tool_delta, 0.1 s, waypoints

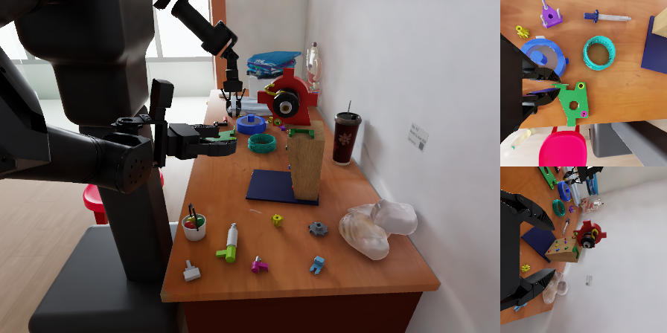R -51 302 642, 81 21 54, 55 -1 -83, 85. L -74 461 1216, 1 97 -24, -100 0 -3, 14. Camera 552, 0 51 86, 100 1 0

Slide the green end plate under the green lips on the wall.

R500500500500500500499 L496501526499500500499
